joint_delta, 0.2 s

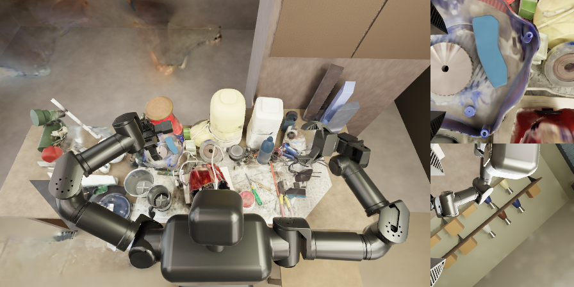R joints -38 -97 35 -112 -99 -58 77, 282 -260 559, -16 95 28, 64 -11 76, 94. L joints 37 125 45 -113 55 53 -58, 438 269 212, 3 -17 -99, -97 -24 1, 90. Camera -88 2 1229, 49 0 -87, -1 -100 0

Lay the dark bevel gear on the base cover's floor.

L442517506521487509427499
